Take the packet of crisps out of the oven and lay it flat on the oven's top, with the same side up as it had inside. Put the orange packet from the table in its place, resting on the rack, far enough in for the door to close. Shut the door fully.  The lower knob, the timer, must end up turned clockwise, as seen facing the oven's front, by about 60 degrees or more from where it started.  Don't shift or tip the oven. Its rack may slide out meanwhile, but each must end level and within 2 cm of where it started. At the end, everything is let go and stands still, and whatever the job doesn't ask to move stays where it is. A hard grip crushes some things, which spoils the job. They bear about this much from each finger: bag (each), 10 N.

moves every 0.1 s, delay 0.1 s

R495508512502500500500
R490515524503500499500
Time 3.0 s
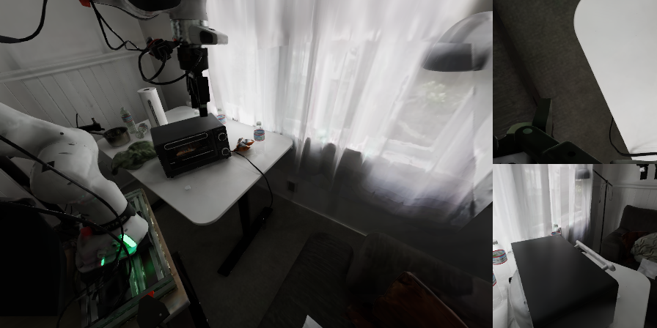C539 R464559383491599488453507588088e368489330

R486523535505500499500
R487521532504501499500
R486522533504501498500
R486522535505502498500
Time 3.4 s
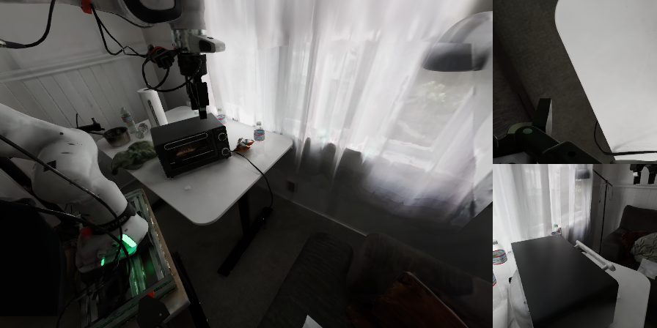C539 R460566393492599492452503588088e368489330

R484524538505502498500
R486520531504502498500
R486521532504502498500
R486522534505502499500
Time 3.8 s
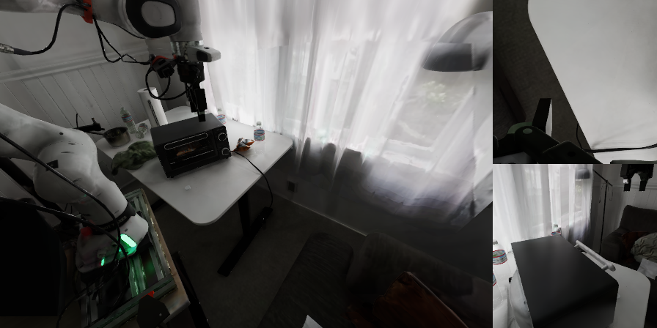C539 R457571402494600496452501588088e368489331

R484524538506502499500
R487520531505501499500
R486521532505501499500
R486522534505502498500
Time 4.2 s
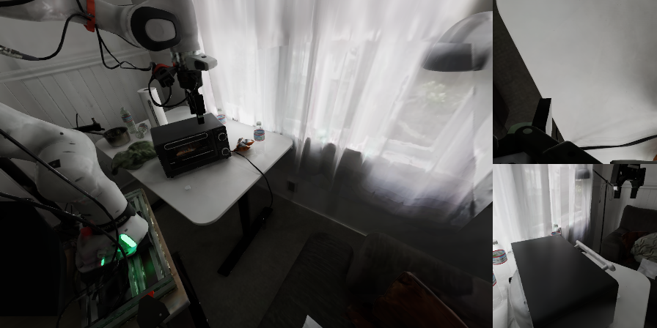C539 R452578413495600501452496588088e370488332

R484524538506502498500
R486520531504502499500
R486521531504502499500
R486522534505502499500
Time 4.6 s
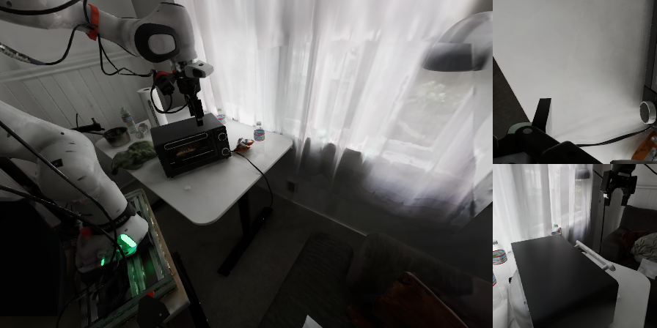C539 R449583421496600505452494587088e372488333

R485523537506502499500
R486521531505502499500
R487519528504502499500
R489516524503502500500
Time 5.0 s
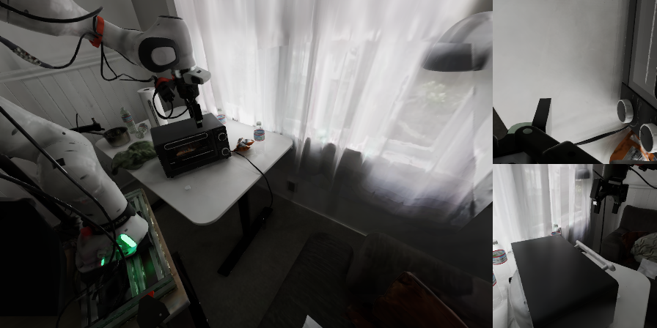C539 R444590431497599510452490587088e375487336

R491513522503502500500
R492511520503502500500
R493510517503501500500
R493508515503501500500
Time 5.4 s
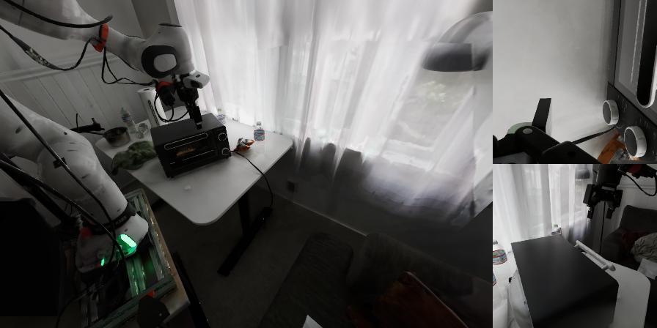C539 R442593436497599512452488587088e377486339

R494507513503502500500
R494506511502502499500
R494506511
R494506510
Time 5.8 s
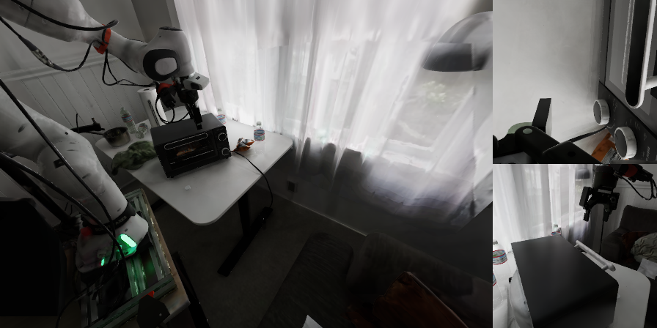C539 R441595439498599513452488587088e378486340

R495505509502502500500
R496504506
R497502504
R497501503
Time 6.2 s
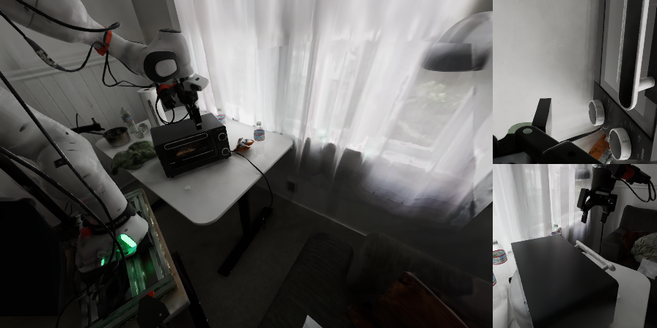C539 R441596440498599513452487587088e379486341

R497501503
R497501503
R497501502
R498501501
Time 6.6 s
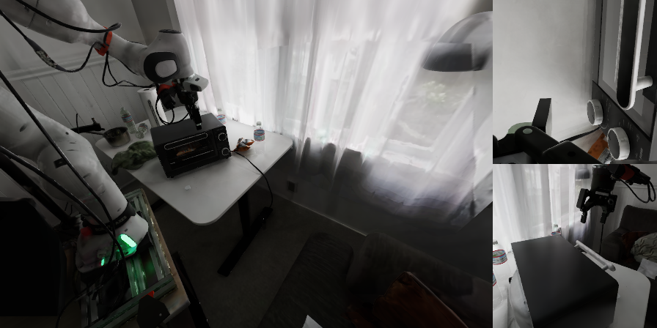C539 R441596441498599514453486587088e379486341

hold
hold
hold
hold
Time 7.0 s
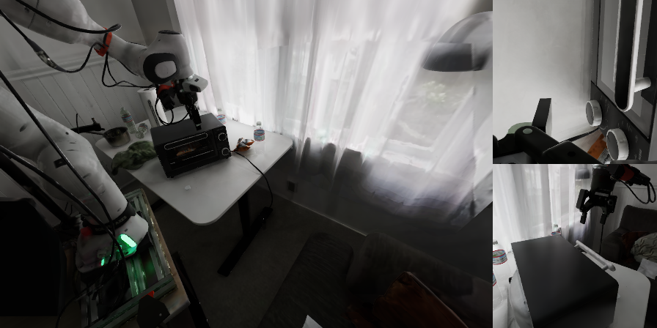C539 R440596441498599515453486587088e379486341

R494502502495500498460
R487505504491499497460
R482508506486499495460
R482509506483499495460
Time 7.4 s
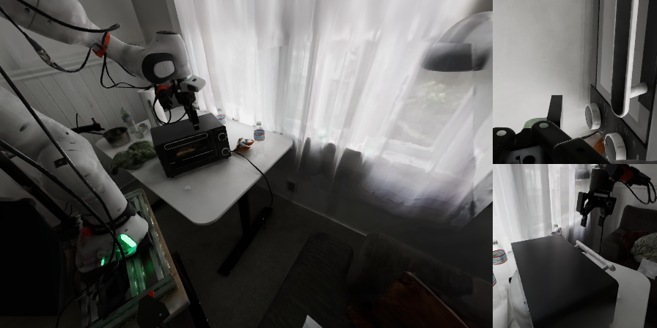C539 R435598442501600508453493588059e378486343

R484509507482499495464
R487509508482500495474
R491517508483500496485
R494525507484500497495
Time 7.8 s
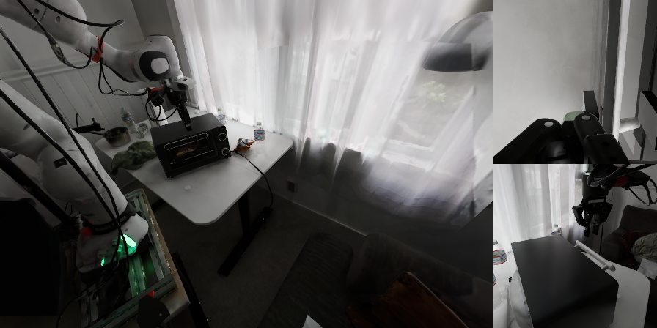C539 R428601444507600495452507588028e381486348

R500534504488500498500
R506540502491500500500
R510532501495500500493
R511522502497500500493
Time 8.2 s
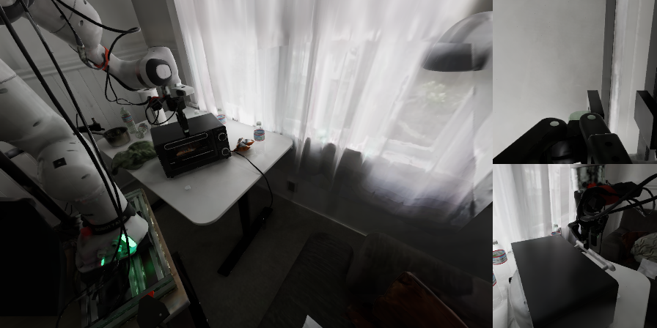C539 R426613444507599486453516587024e387486355

R513511498500500500495
R514504494503499501500
R518502483508499503500
R521503471513498506500
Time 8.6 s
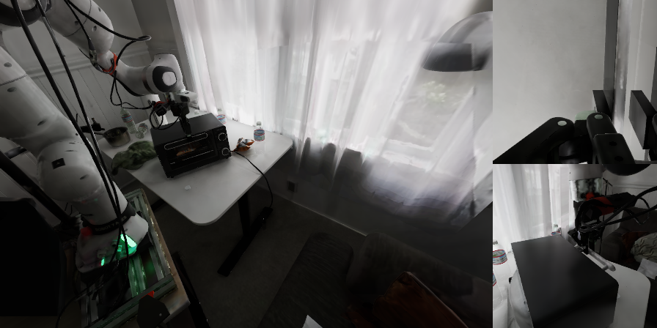C539 R428616444504600491454510588021e388486355

R526505460517498508500
R528507452519498508500
R525505456514498505500
R523509456515498505500
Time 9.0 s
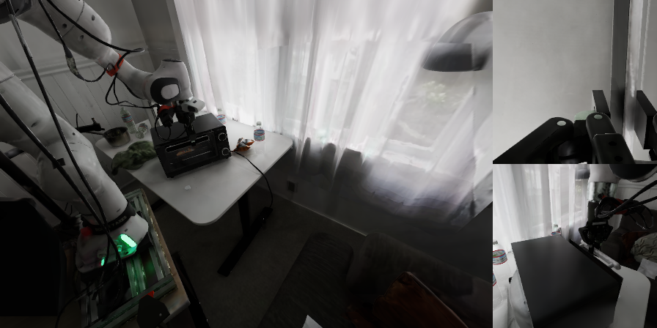C539 R434619435494600506455492589022e386486350

R518512461518497506500
R512511470516497506500
R512516470516497506500
R512519471518496507500
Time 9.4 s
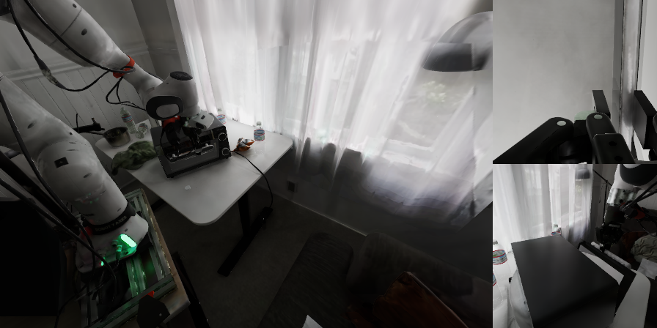C539 R440624424486596525457471586022e388485345

R510517478516496506500
R512523477517496507500
R513529479518496508500
R511526484515496507500
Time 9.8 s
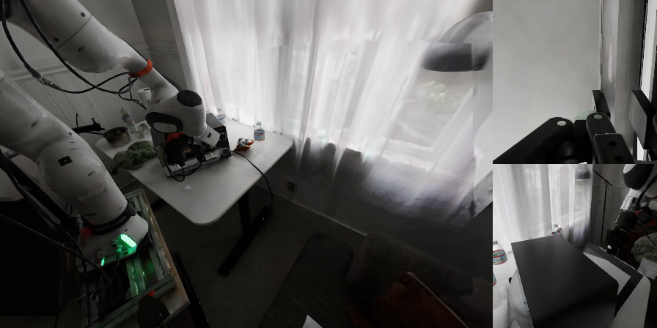C539 R443629417480590540460455580022e393486345

R511531485516496508500
R512534489518496509500
R512528495517496508500
R515533494518497508500
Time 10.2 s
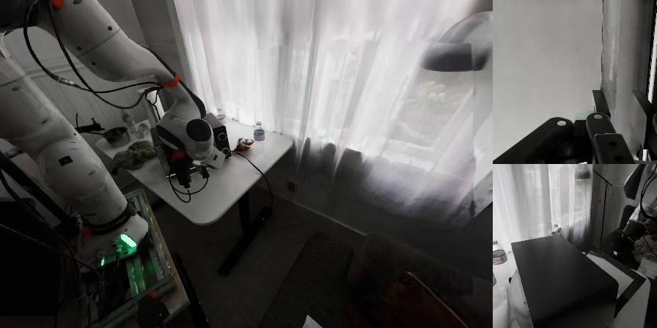C539 R443638411472580553464440572022e404488351

R516535496518497508500
R514529499515497507500
R514529499514497506500
R512527502513497505500
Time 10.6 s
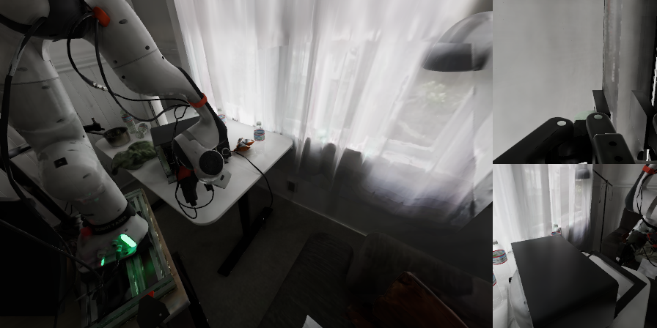C539 R445646408466570563469429563022e418493360

R511523503513498504500
R510520503512498504500
R510513503509498502500
R510510503509498501500
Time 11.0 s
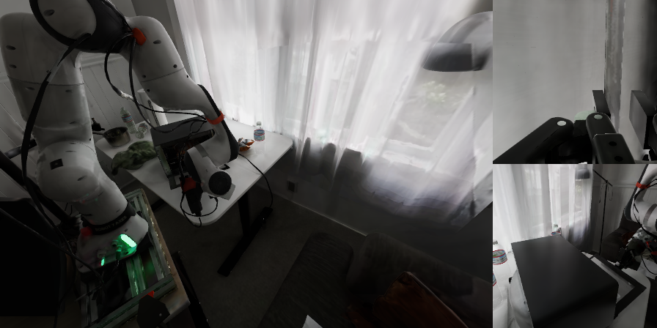C539 R446653408462563568473422556022e428500366

R509507504509499501500
R508506505509499501500
R508507504509499501500
R508508503509499501500
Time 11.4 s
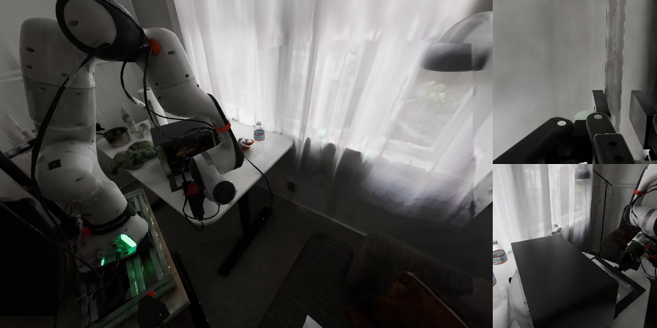C539 R446656408460558571474419552022e434505368

R508507503508499501500
R508505503507499501500
R507502504506499500500
R507499504505499499500
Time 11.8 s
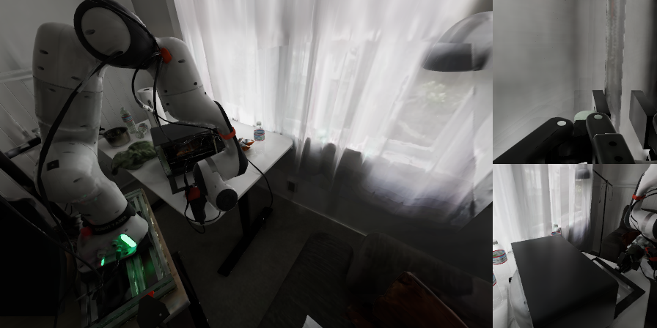C539 R447658408459556572476417550022e437507369

R506497504505499499500
R506497504504499499500
R506497504504499499500
R505497503504500499500
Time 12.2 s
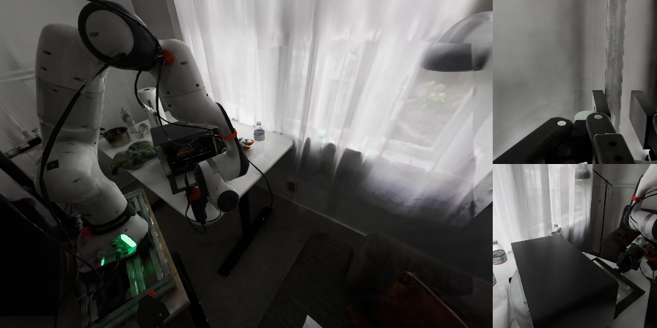C539 R448658408459554573475416548022e438508370

R503498502
hold
hold
hold
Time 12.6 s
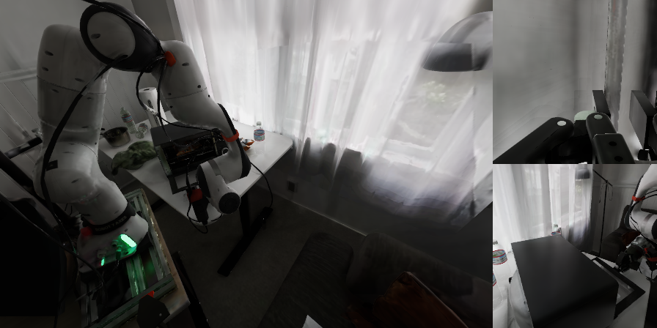C539 R448657409459553575475415546022e439508368

hold
R507490486
R515479471
R513468470498504507500
R508460475496508515500
R500458486494511521500
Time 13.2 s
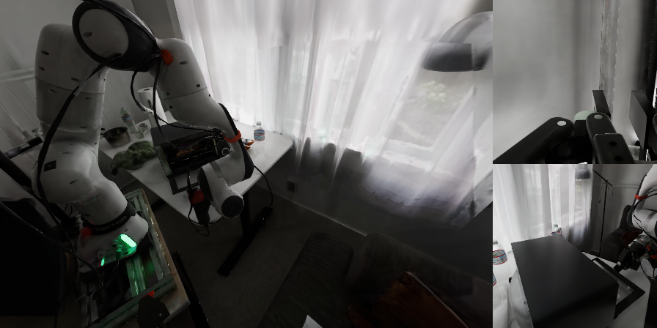C539 R452652403459550576480414546022e439507366

R492460494492511523500
R485465500491511525494
R482469503490511526494
R480474506490511526494
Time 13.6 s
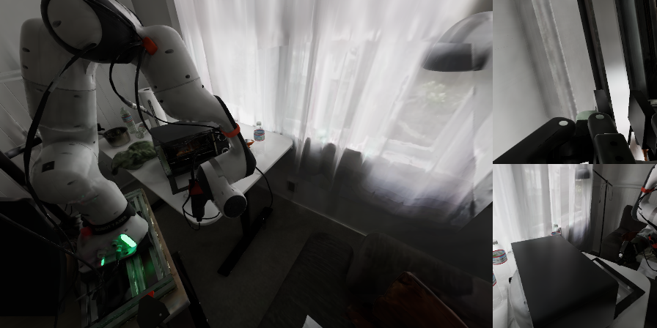C539 R452642405458544579510415552015e435502362

R479478509489510526500
R477482513488509526500
R477485516488509526500
R477487519488510526500
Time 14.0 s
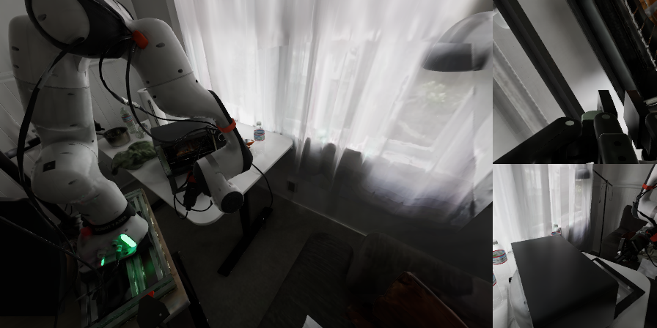C539 R447638409454540579535426557014e432500361

R478489522488511527500
R478489523488511527494
R478490523488511527494
R479489522488511526494
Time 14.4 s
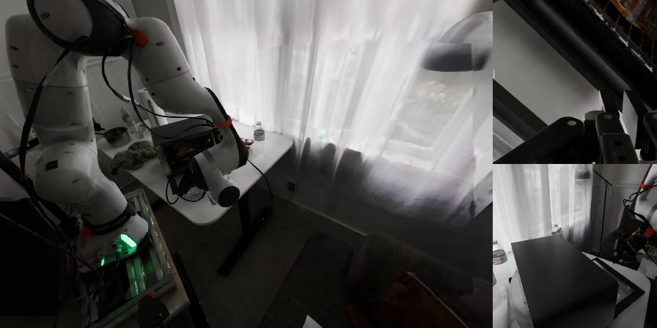C539 R442636416453536580555441559008e430500363

R479489522488511526500
R479489521488511526500
R479489521488511527500
R480489520489510525500
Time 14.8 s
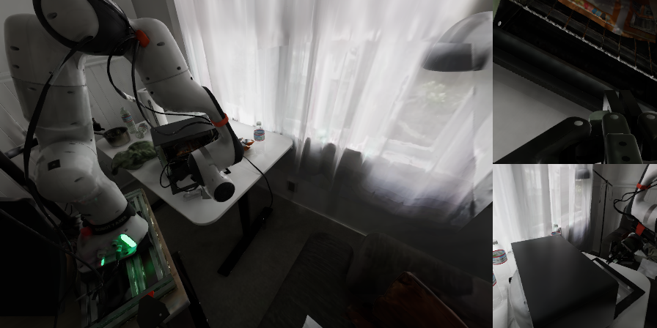C539 R438634423453532582573463557006e429500365

R481490517490509523500
R483491514491508519490
R487493508493505514495
R488493506493505512500
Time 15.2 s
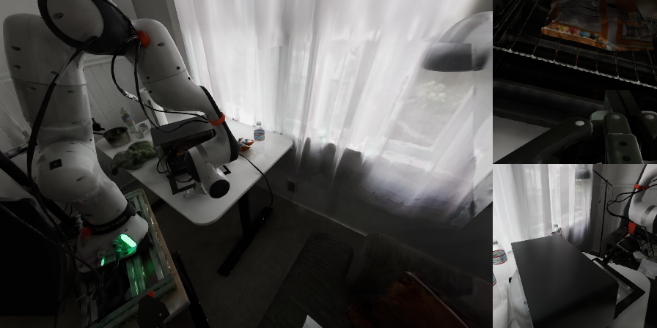C539 R434632429453529583582481553000e428500367

R490494505494504511500
R489494505494504511500
R489494505494504511500
R488494506494504511500
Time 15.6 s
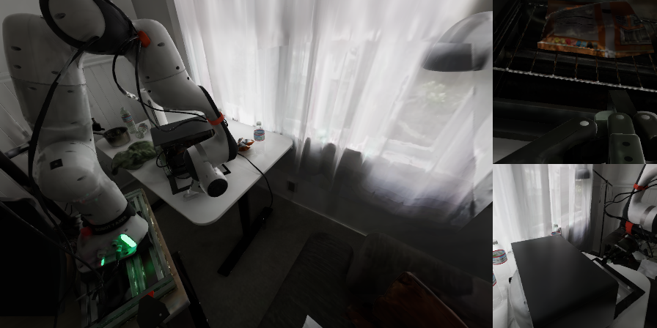C539 R433631431453527584585490551000e427499367

R488494506494504510500
R490494503495503508500
R491495500496502506500
R493496498496501504500
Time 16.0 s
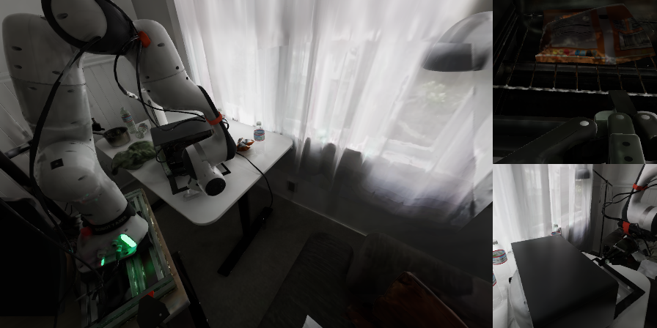C539 R431631433454526585587496549000e427499368

R494496498496501503500
R494496498496501503500
R494496498497501503500
R494497497497501502500
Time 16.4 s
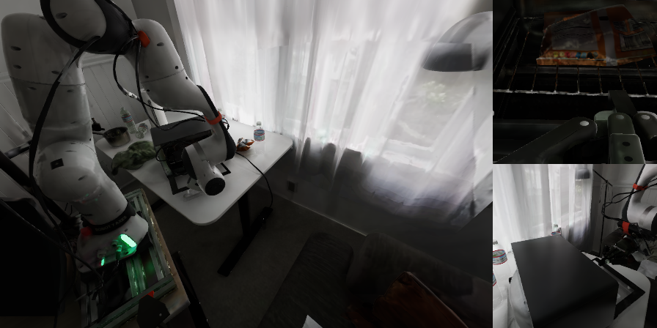C539 R431630433453526585587499549000e426499367

R497499497
R499501497
R501501498
R502502499
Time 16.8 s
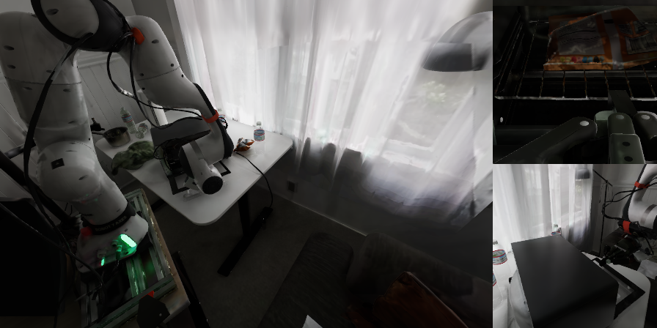C539 R429629432454527584588501548000e425498366

R502502499
R501502500
hold
hold
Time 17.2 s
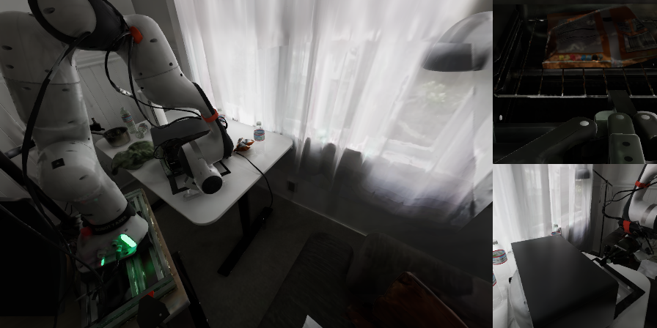C539 R430630432454528584588501548000e424497367

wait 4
R489502510502500501500
R477501519504500502500
R467501526506499502500
R461502531506498502500
R461502534507498502500
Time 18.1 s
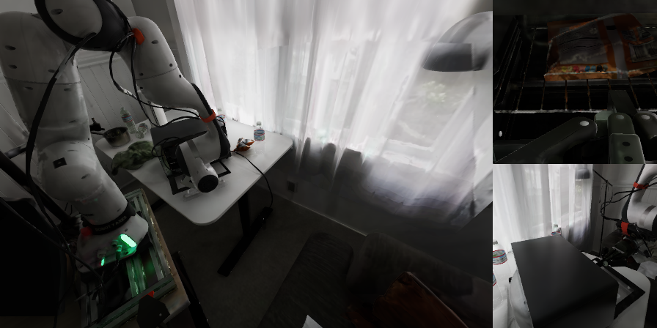C539 R423630438454525585588501547000e423498369

R465501534507499502500
R469501537506499501500
R472501539504499501500
R476501541504499500500
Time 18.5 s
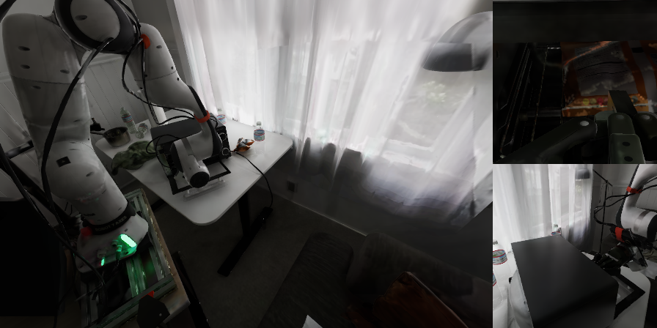C539 R413630448454521586588502547000e422500375

R477503543503499499500
R478505545
R478507544
R482513536503498500500
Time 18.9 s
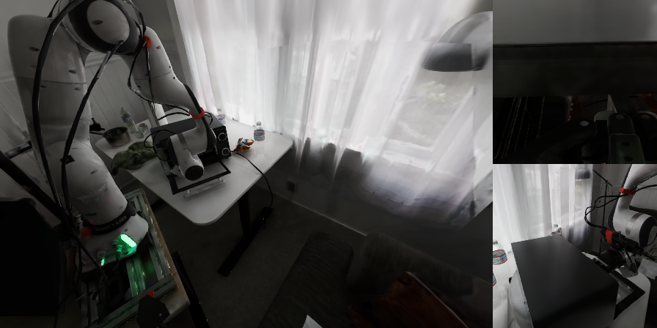C539 R406630461454520586588501547000e420501380

R487520528505498501500
R494519518504499501500
R499516511504500500500
R502509503497500496500
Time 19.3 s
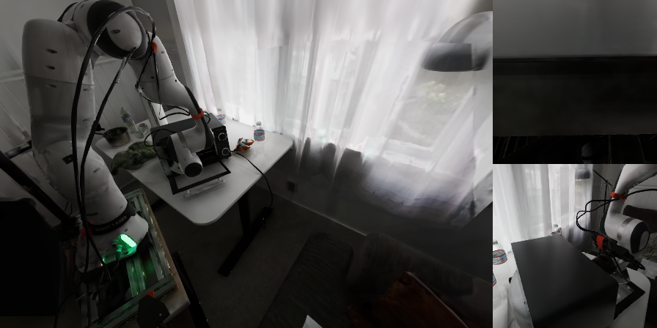C539 R403634466452518586588502548000e419504384

R505506496489500492500
R508505489485500490500
R510503483483500490500
R512501476487501493500
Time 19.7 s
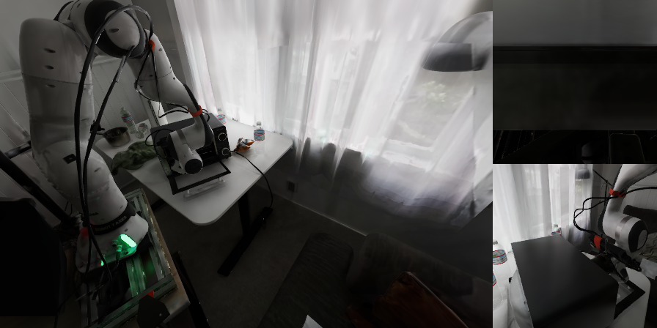C539 R404635466453530583587500549000e417502383

R512501471491501496500
R511501467495500498500
R512501465
R513500465
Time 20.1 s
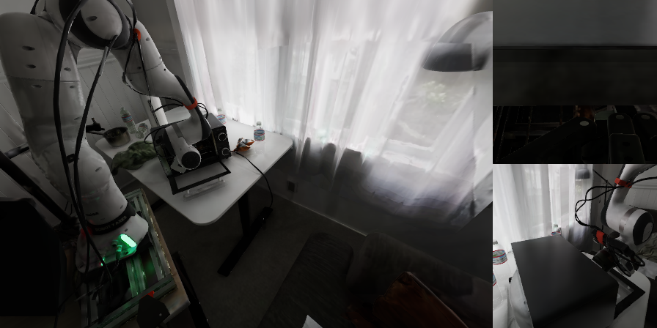C539 R409636458456538581588500547000e414498377

R513498466
R508497475
R502496484
R497485492508498504500
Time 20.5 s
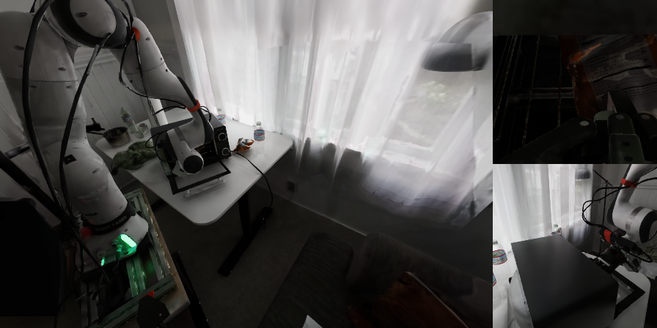C539 R413637452457540581589500546000e416497375

R494475497513498506500
R497474495514498506500
R500478493512498505500
R507485484507498502500
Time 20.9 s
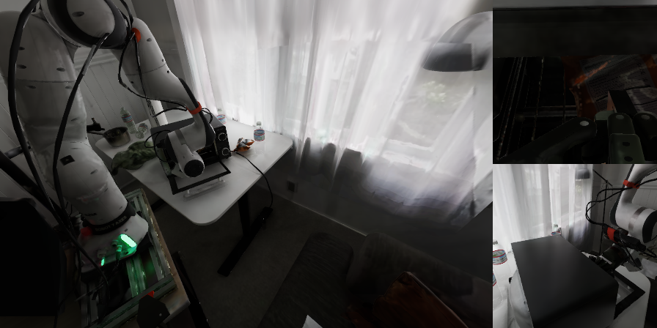C539 R412631452455530584588502547000e417497374

R511489480503498500500
R512491478501498499500
R508490483
R506489485501498499500
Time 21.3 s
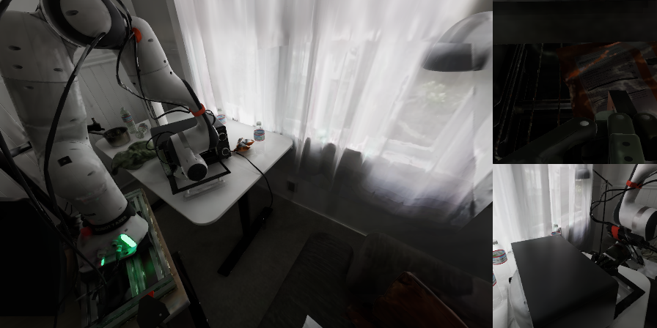C539 R417631446455530584588501547000e418497371

R504489486
R504490486500498499500
R504490487
R504491487499498500500
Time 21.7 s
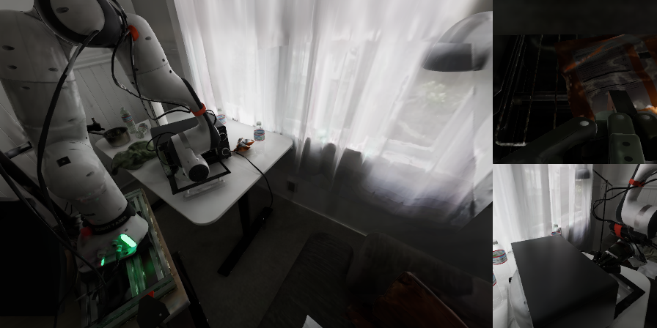C539 R418630444455531584588500547000e418496370

R504492487498498500500
R505493487
R504493489
R502493491
